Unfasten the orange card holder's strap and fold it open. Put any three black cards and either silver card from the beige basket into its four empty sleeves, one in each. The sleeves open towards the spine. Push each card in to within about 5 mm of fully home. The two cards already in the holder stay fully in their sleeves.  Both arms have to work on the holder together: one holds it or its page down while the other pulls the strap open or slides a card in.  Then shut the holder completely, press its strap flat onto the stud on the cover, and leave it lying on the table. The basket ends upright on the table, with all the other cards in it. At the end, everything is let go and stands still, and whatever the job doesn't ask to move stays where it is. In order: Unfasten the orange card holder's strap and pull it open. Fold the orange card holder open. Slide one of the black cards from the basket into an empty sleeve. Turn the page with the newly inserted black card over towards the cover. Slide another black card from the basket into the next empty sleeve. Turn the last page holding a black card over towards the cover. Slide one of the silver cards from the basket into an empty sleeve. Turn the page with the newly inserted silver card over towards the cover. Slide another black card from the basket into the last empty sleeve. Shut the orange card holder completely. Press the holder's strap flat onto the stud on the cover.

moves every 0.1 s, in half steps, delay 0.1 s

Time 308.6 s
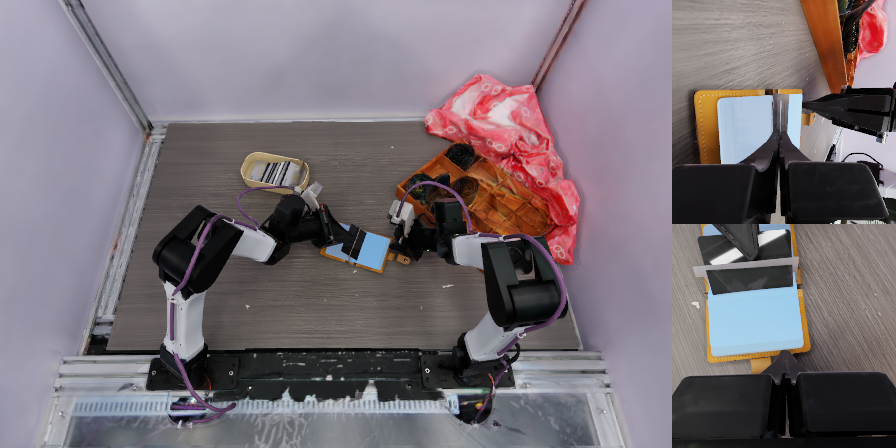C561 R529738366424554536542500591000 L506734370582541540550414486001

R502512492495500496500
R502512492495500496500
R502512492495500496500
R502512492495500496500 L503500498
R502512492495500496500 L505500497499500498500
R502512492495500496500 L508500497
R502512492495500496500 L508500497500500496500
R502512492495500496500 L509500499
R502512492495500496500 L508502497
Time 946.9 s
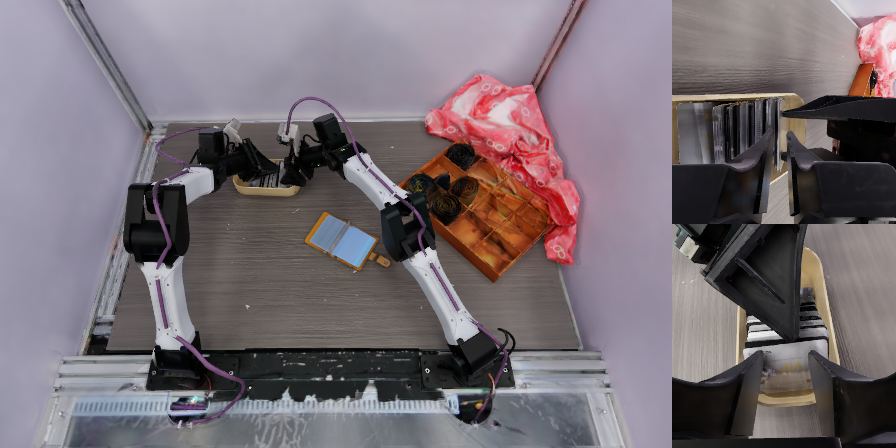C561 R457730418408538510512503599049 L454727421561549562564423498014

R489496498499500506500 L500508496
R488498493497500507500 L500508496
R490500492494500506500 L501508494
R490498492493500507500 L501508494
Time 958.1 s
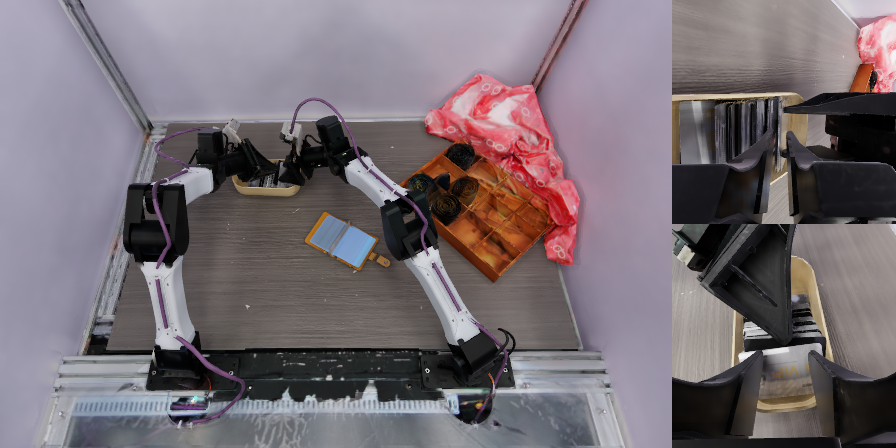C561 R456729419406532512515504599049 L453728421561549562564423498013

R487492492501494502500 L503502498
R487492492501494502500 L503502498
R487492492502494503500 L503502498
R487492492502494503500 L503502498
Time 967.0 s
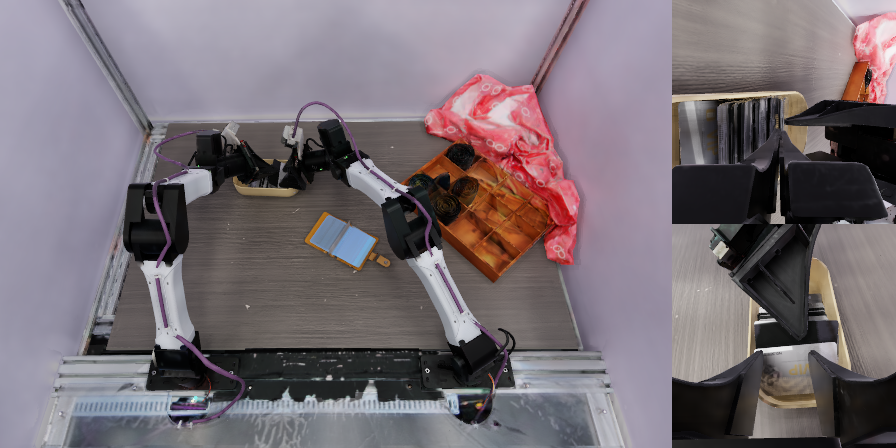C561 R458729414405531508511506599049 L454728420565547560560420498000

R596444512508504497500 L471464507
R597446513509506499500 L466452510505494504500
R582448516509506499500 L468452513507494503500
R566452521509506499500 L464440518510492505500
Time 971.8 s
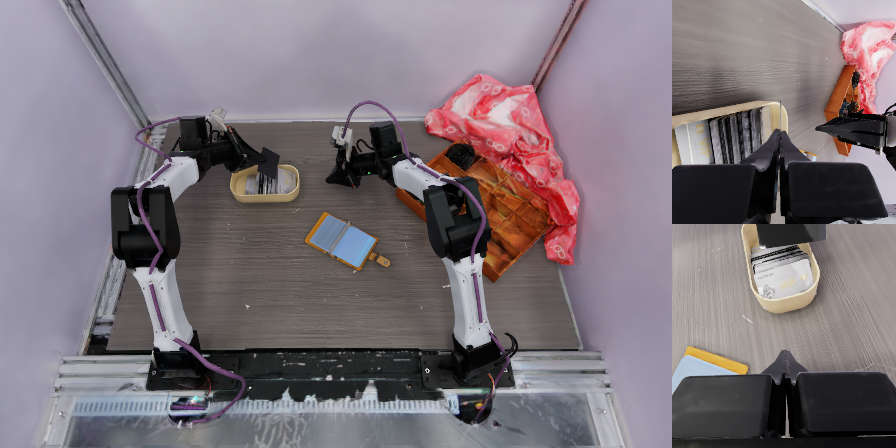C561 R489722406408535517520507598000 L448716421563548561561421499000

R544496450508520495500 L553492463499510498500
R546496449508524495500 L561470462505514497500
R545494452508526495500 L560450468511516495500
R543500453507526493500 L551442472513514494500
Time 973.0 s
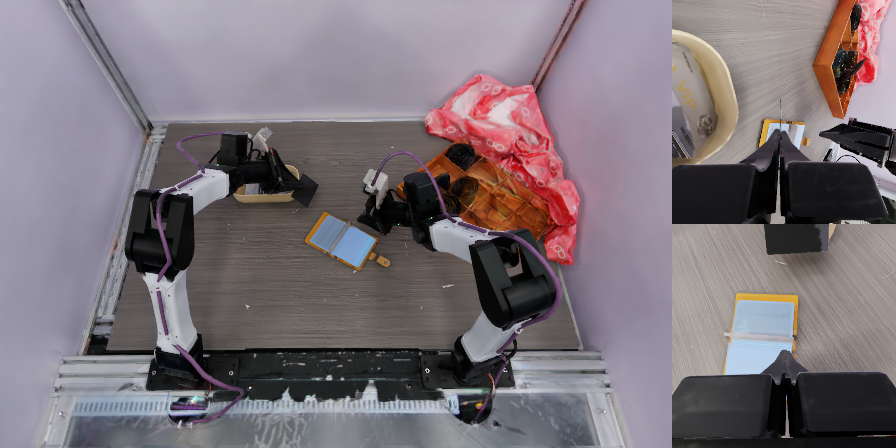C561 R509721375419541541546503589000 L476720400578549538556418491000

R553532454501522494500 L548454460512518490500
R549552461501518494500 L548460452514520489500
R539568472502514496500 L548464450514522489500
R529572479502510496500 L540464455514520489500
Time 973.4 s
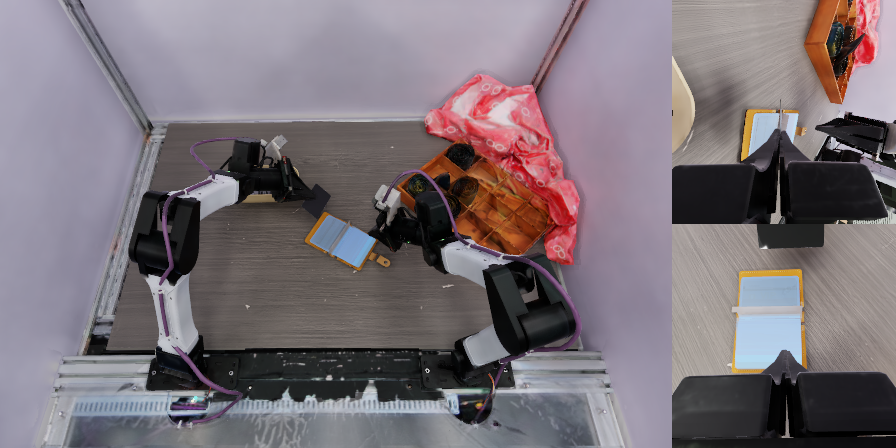C561 R516726366422543546552503585000 L483721391583547530553416487000

R520554490503506498500 L542468454514520489500
R511530502505506497500 L538468456514518489500
R507516507506506498500 L536472456515516490500
R507516503503504498500 L526466471515512490500
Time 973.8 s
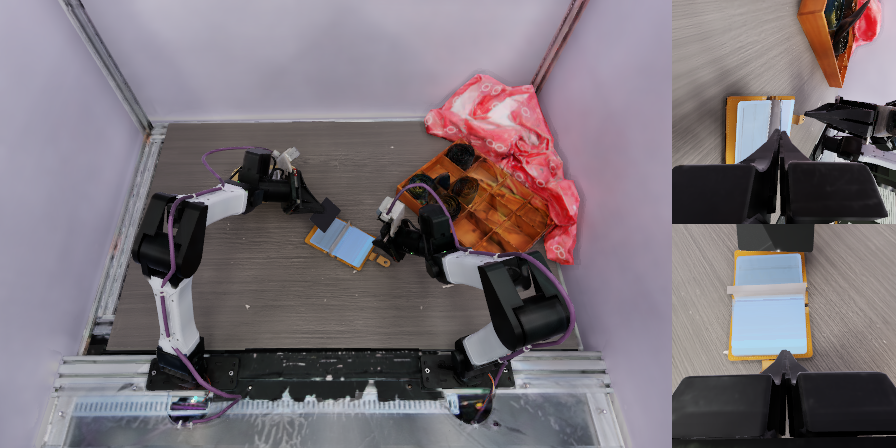C561 R517730365423542547553502585000 L489724382586546522549415483000

R507520500 L522466483516506492500
R508524497 L519466492518502491500
R508524497498504497500 L517470494516500492500
R506518498 L516470495515500493500
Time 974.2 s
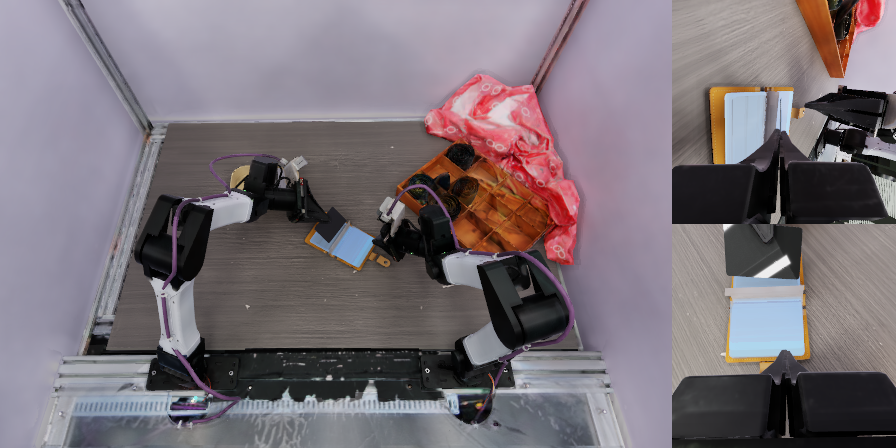C561 R518731365423542548554502584000 L492726378588544519547414481000

R504508500 L514468500516500495500
L510468505516498495500
L510472505516498495500
L509474503514496496500
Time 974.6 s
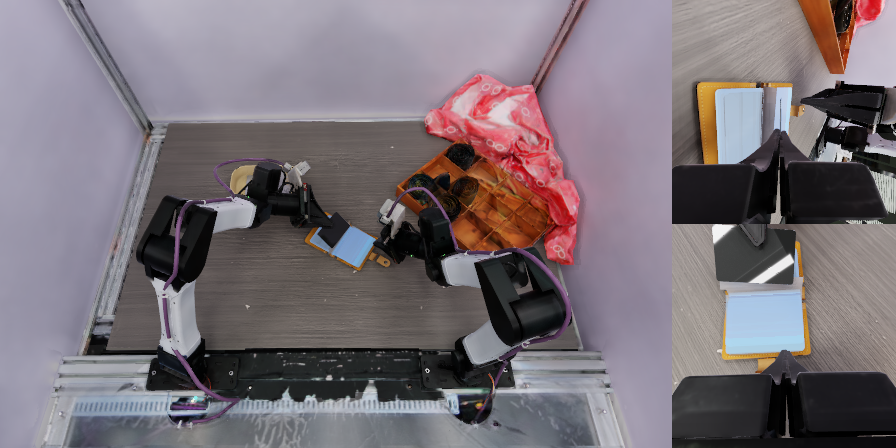C561 R518732365424543549555501584000 L493727375588543518546414480000

L509474506514496496500
L508470512514496496500
L504468517515494497500
L501466521513494499500
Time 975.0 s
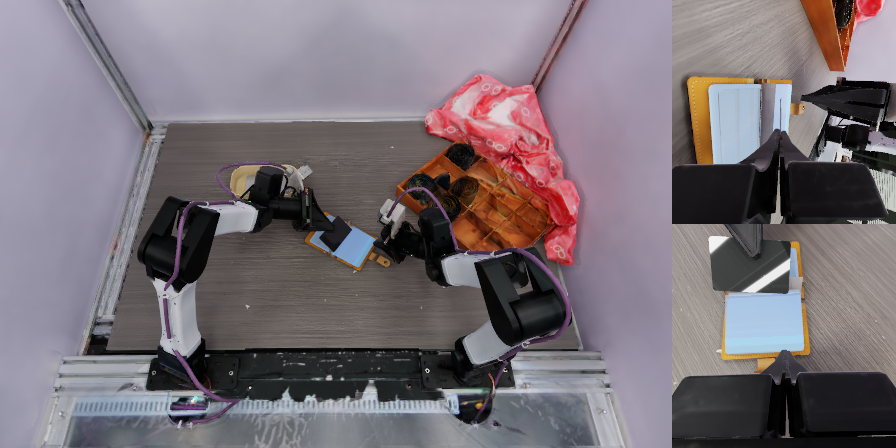C561 R518732365424543549555501584000 L494728374589542518545413479000

L500468519513494499500
L501468516513496499500
L501468516513496499500
L501470516512496500500
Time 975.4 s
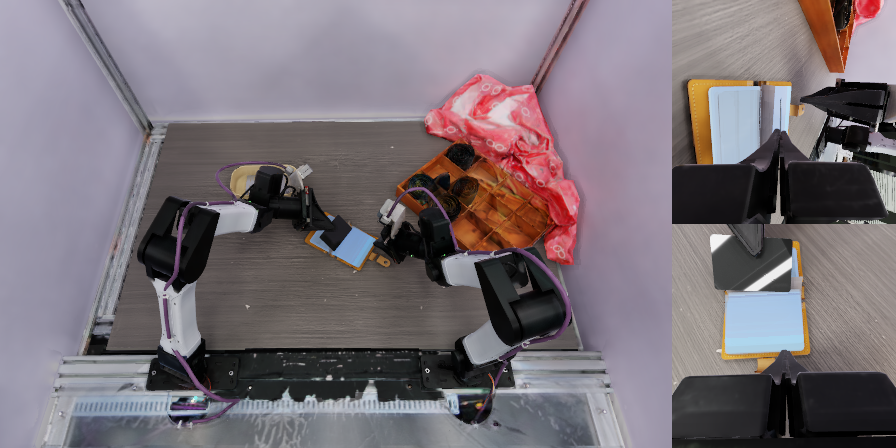C561 R519732365424543549555501584000 L494727375589542519545413479000

L501476513509496499500
L501486509506498498500
L500496504
hold
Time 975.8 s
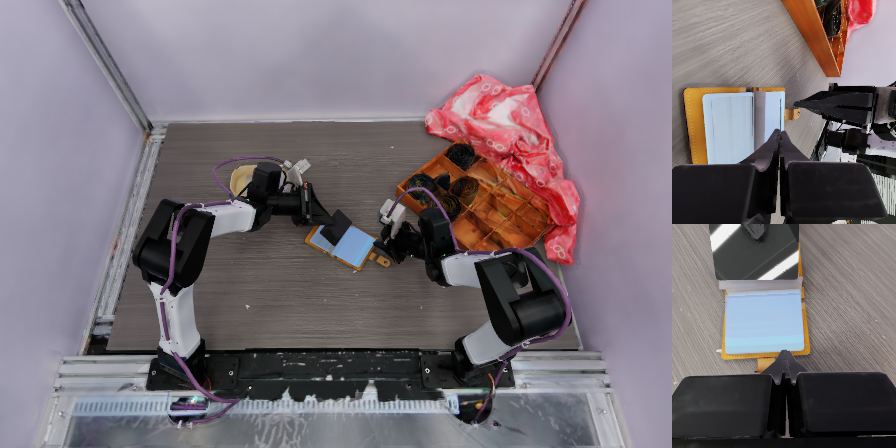C561 R519732365424543549555501584000 L495724376589540522545414475000

hold
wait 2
R497506502 L502512499498494501500
R495512503 L503522498498488501500
R491520504 L504530495498490501500
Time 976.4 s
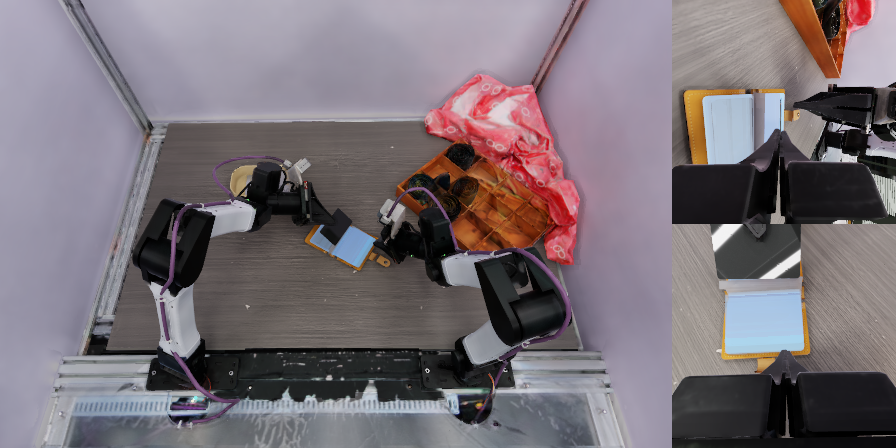C561 R519733365424543549555501584000 L495724377588540524545414475000

R489522505 L503534493497492499500
R489518505 L502524499
R491510508 L501526502
R491506508 L501536497
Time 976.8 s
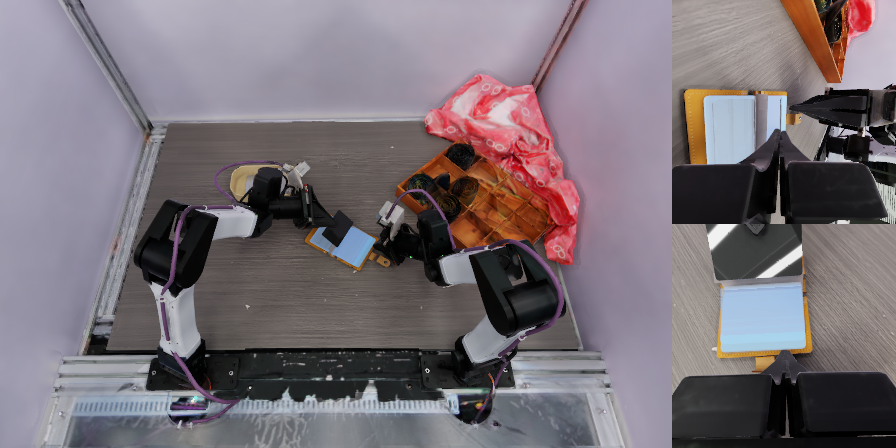C561 R518736365424544548555502584000 L496725376588538527545414475000

R493506507 L500538496495500503500
R492508505 L499544491493500504500
R493510504 L498546489492500505500
R492512503 L499544491491500504500
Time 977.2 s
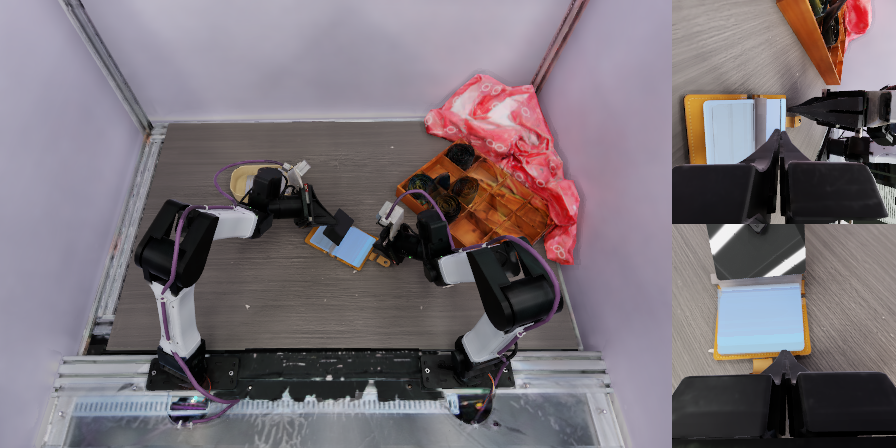C561 R518737366424543549555502584000 L496725377588537528545414474000

R492512503 L498542489491500504500
R492508503 L498542489491500504500
R491504504 L496540491491500504500
R492504503 L496538491491500504500
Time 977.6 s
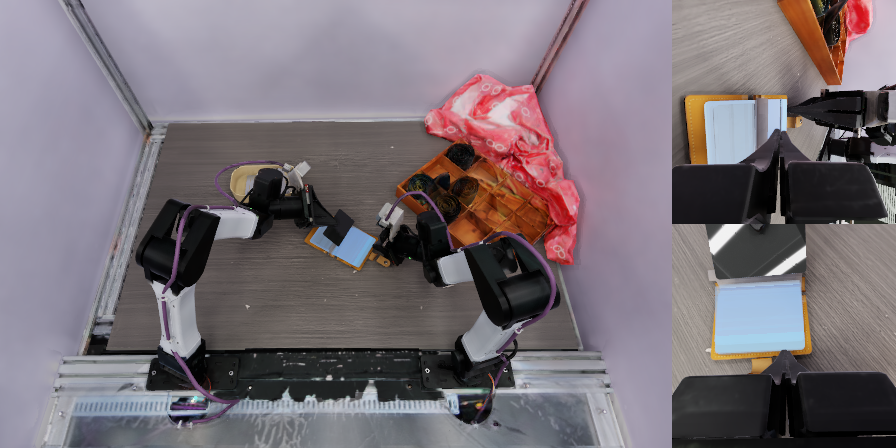C561 R518738366424543549555502584000 L496726377588537528545414474000

R492504503 L496534491491500504500
R494504502 L497522492493500504500
R494504499 L501506497
R496506498
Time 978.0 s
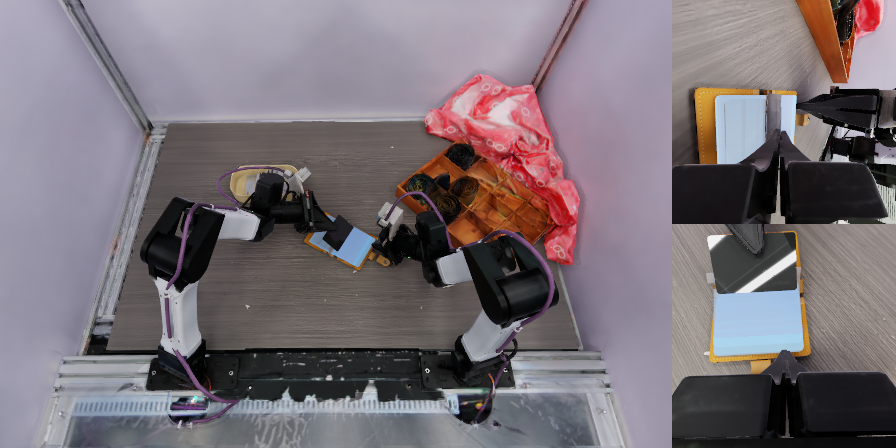C561 R518737367424542550555500583000 L496730376588540527546414478000

R498506497
R501506497
R501506497
R501504497
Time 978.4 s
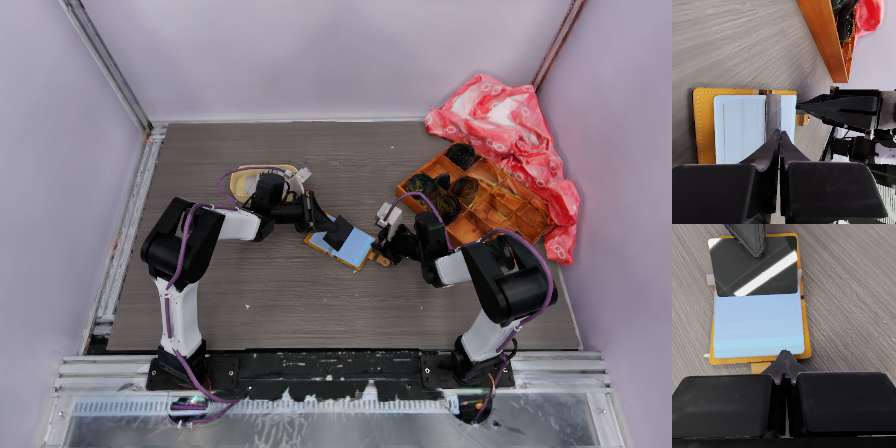C561 R517737367424542550555500583000 L496731375588540526546414478000

R501506497
R501506497
R501504497
R501504497 L499496503
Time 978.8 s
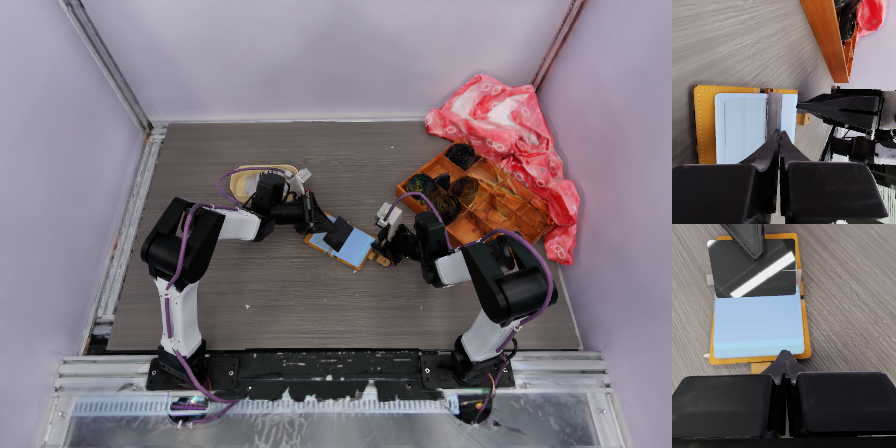C561 R517737367424542550555500583000 L496731375587542526547414479000

R501504497 L500492504
R501504497 L500492504
R501504497 L500492504
R501504497 L500492504
R501504497 L502496503
R501504497 L503502501502498499500
R501504497 L503506501
R501504497 L503510498
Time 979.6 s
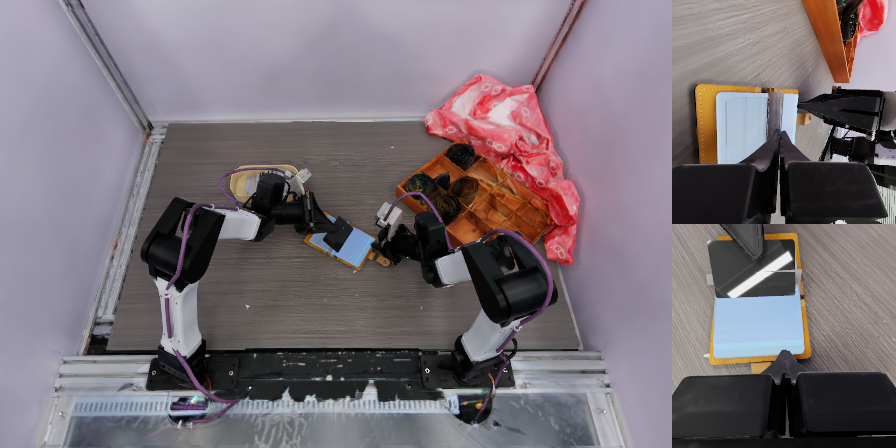C561 R517738367424542550555500583000 L496731375587542526547414479000

R501504497 L505512497
R501504497 L507516496
R501504497 L505518492
R501504497 L505522492
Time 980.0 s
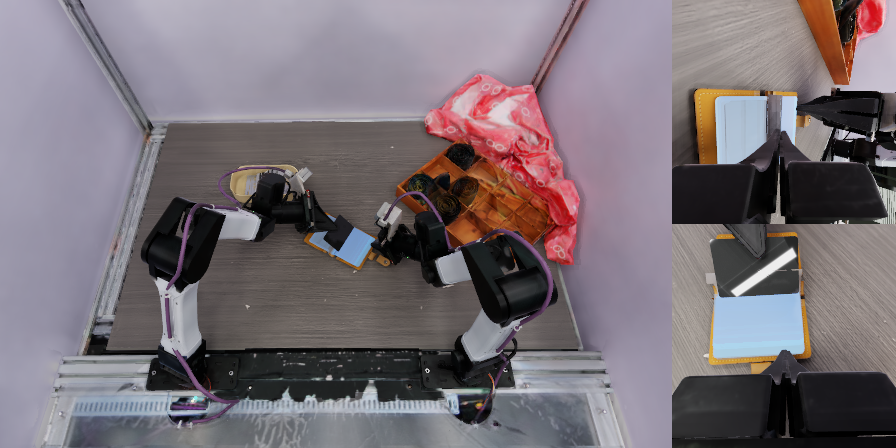C561 R517738367424542550555500583000 L496731376587541527547415478000

R501504497 L503524491
R501504497 L501524490
R501504497 L501524490
R501504497 L501522490
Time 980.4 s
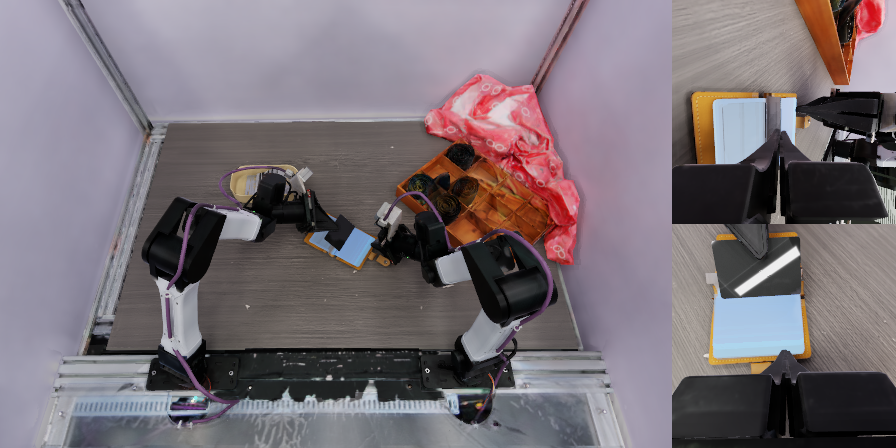C561 R517738367424542550555500583000 L497731376587540528547415477000

R501502497 L501524490
R501504497 L500522488
L499518491
L498510494
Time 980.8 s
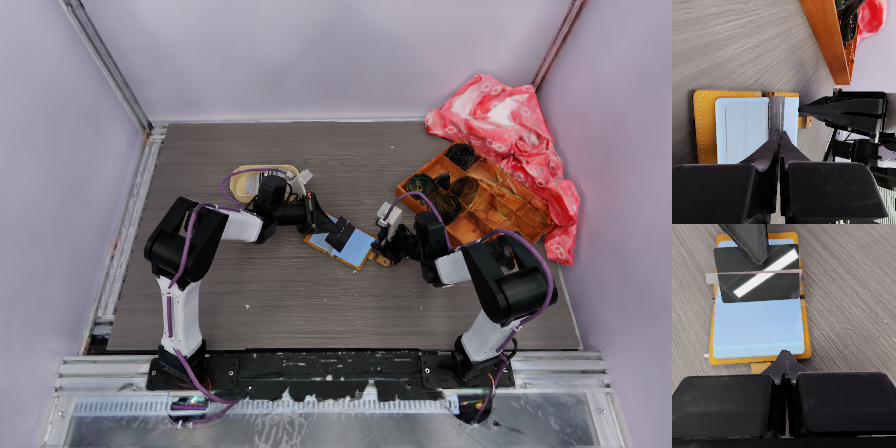C561 R517738367424542550555500583000 L497732375587540528546414478000

L498510494
L498508494
L498508494
L498508494
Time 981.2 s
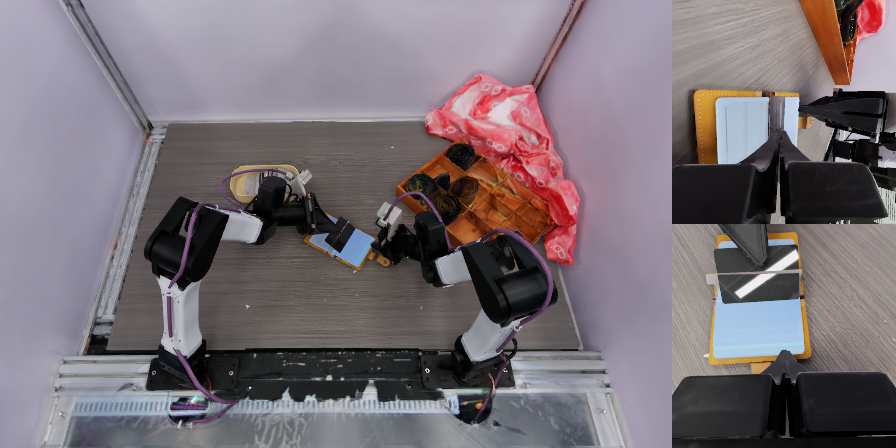C561 R517738367424542550555500584000 L497732375587540528546414478000

L498508494
L500508496
L500508496
L498508497
L498508497
L500508496
L498506497
L498506497
L498506497
L498506497
L498506497
L498506494
L497506492
L496506491
L495506489
L496508491
L498508489
L498506489
L498508489
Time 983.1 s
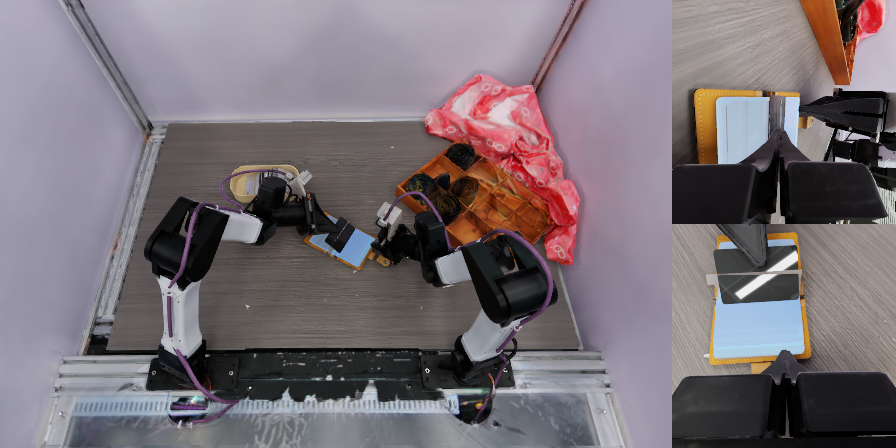C561 R517738367424542550555500584000 L497733375587540528546414478000

L496508491
L496508491
L496508491
L497506492
L497504492
L497504492
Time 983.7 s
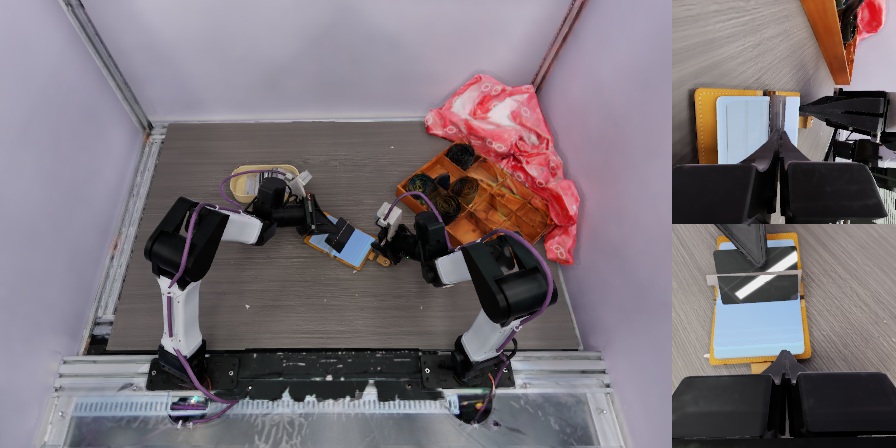C561 R517738367424542550555500584000 L497733375587540528546414478000

L497504492
L497504492
L497504492
L498504494
L498504494
L497504492
L498504494
L498504494
L499504491
L501504490498504501500
L501504490
L503502491
L502504489
L502504489
L502504489
L502502489
L502502489
L502502489
L502504489
L502504489
L502502489
L502502489
L502502489
L502504489
L502504489
L502500492
L501498494
L502498492
L502496492
L502496492
L502496492
L502496492
L502496492
L503496493
L503496493
L503496493
L501496494
L501496494
L501496494
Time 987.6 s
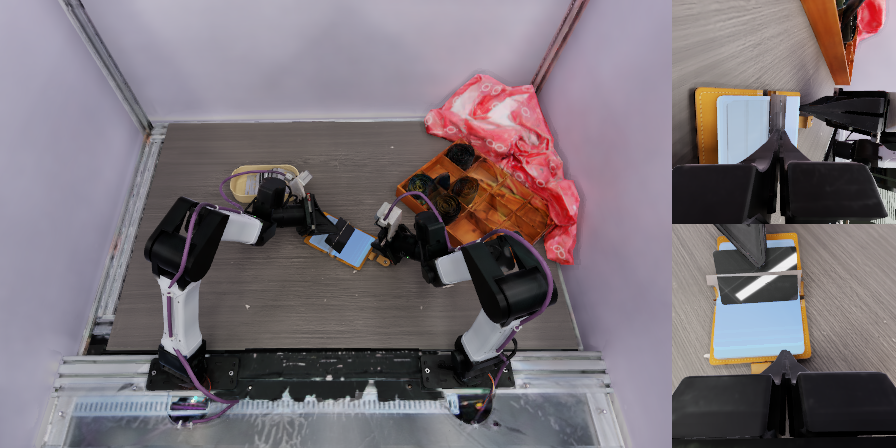C561 R517737367424542550555500584000 L497733375587540528546414478000

L501496494
L501498494
L501498494
L502498496
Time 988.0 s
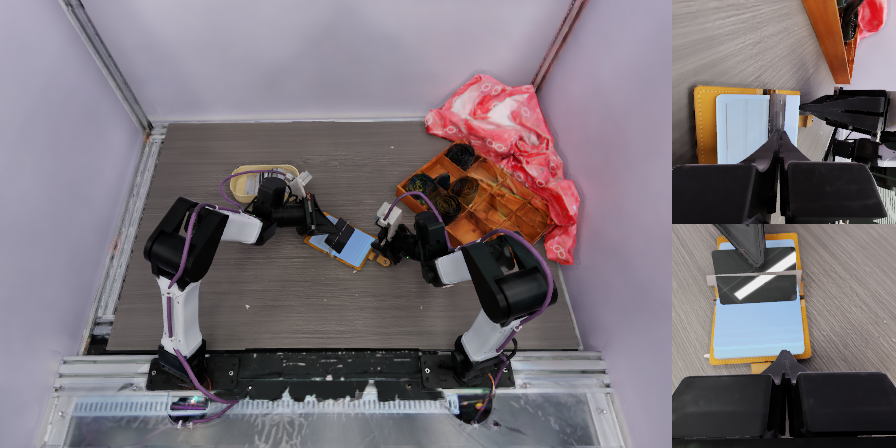C561 R517737367424542550555500584000 L496733375587540527546414478000

L502498496
L502498496
L502498496
L502498496
hold
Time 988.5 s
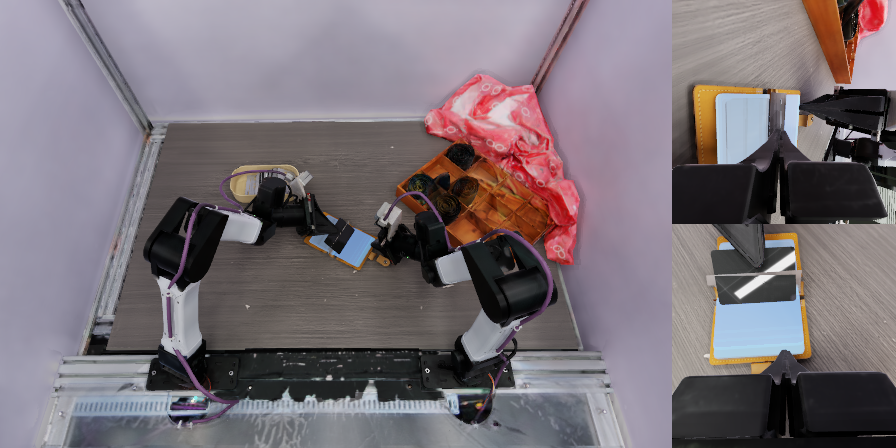C561 R517737367424542550555500584000 L496733374587540527547414478000

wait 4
L503498498
L507500496
L508500495
L510500493
L513500494
L515502493
L516502492500500496500
L518502491
L518502491
L518502491
L518502491
L516502492
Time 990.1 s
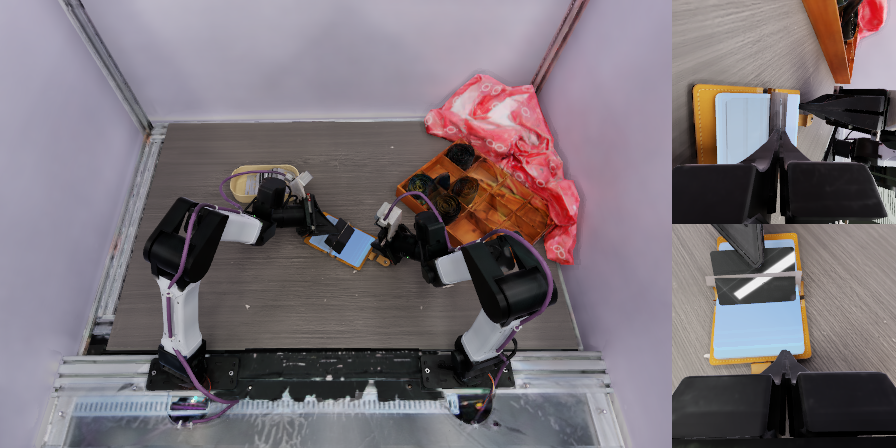C561 R517737367424542550555500584000 L496733374587540527546414478000

L516502492
L516502492
L516502492
L516502492
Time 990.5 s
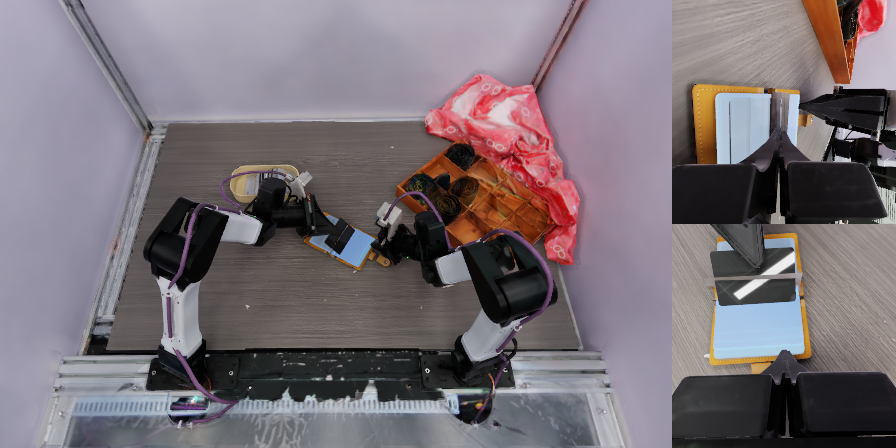C561 R517737367424542550555500584000 L497733374587540527546414478000

L516502492
L515502493
L515502493
L515502493
L515502493
L511502495
L508500497
L508498497
L506498498
L506496498
L506496498
L506496498
L506496498
L508496497
L506496498
L506496498
L506496498
L506496498
L506496498
L506496498
L506496498
L506496498
L506496498
L506496498
L504496500500500500500
L503496501499498506500
L502498499501498509500
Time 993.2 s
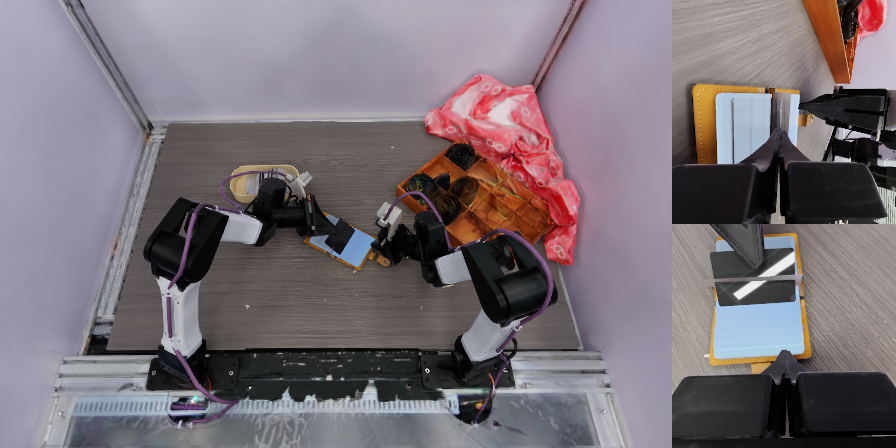C561 R517737367424542550555500584000 L497733374587540527546414478000

L500502500503498512500
L501504502506498513500
L501506502506498513500
L502508503508498512500
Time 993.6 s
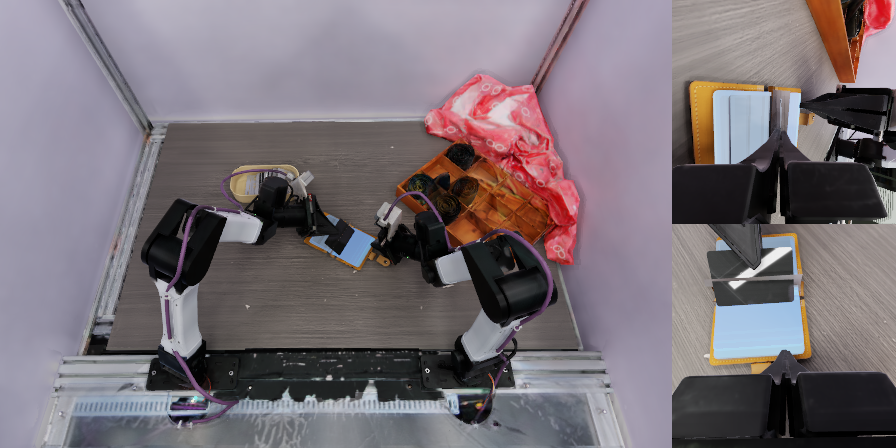C561 R517737367424542550555500584000 L497732374586544528550417477000

L502510503507498510500
L500510504503498508500
L500510504502498506500
L500510504502496506500
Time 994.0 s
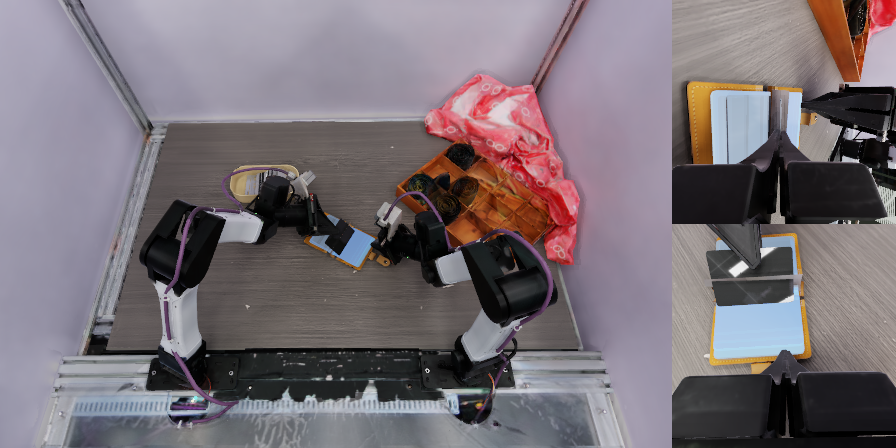C561 R517737367424542550555500584000 L497732374585545528552418475000

L500510504500496504500
L500510504500496504500
L500510504500496504500
L500510504500496504500
L500512504500496504500
L500510504500496504500
L500510504500496504500
L500510504500496504500
L500510504500496504500
L502510506500496504500
L502510506
L503510508
L505510508
L505510508
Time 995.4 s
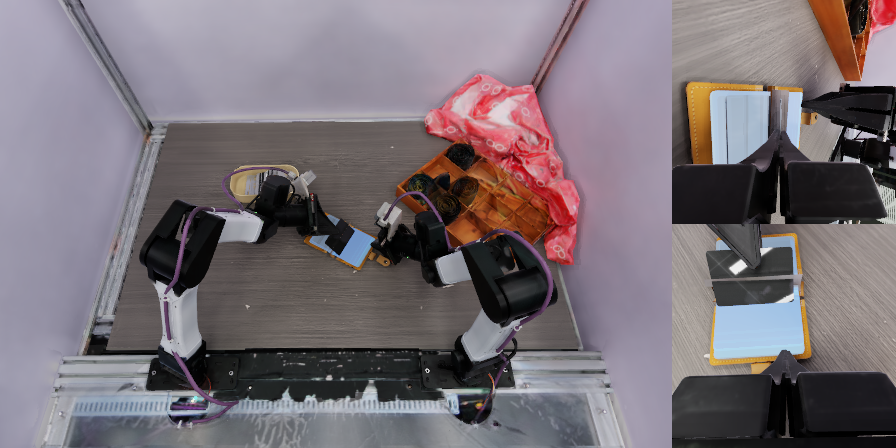C561 R517737367424542550555500584000 L497732374585546527552419475000

L507510507
L509510506
L510510505502496503500
L512510504502496503500
L512510504502496503500
L512510504502496503500
L510510505502494503500
L510510505502494503500
L510510505502496503500
L510510505
L510510505502496503500
L512510504
L510510505
L510510505
L510510505502494503500
L510510505
L510510505
L508508505501496502500
L504506507
L503502505500496500500
L503500505
L503498505
L503498505
L503498505
L503498505
L504498507
L503498505
L503498505
L504498507
L504498507
L504498507
L503498505
L503498505
L503498505
L504498507
